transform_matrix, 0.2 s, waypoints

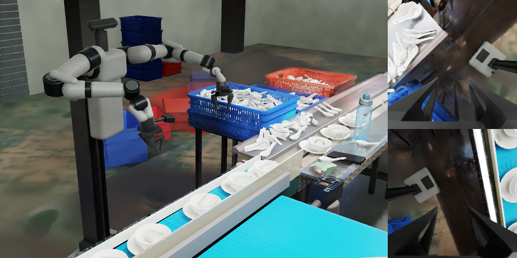R 466 -247 169, 13 23 -96, 87 -49 0, 63. L 487 355 168, 20 -27 -94, -81 -58 0, 59. Base. Camera 1348 -1598 835, -44 83 -34, 89 46 0
right matrix: 0.478 0.869 0.127 0.466 0.838 -0.495 0.231 -0.247 0.264 -0.005 -0.965 0.169; gripper: 0.063
left matrix: 0.547 -0.814 0.197 0.487 -0.768 -0.581 -0.268 0.355 0.333 -0.005 -0.943 0.168; gripper: 0.059
base: 0.000 0.000 0.000

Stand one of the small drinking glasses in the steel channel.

right matrix: 0.478 0.869 0.127 0.466 0.838 -0.495 0.231 -0.247 0.263 -0.004 -0.965 0.169; gripper: 0.062
left matrix: 0.547 -0.813 0.198 0.487 -0.768 -0.582 -0.266 0.355 0.332 -0.006 -0.943 0.168
base: 0.009 0.004 -0.005
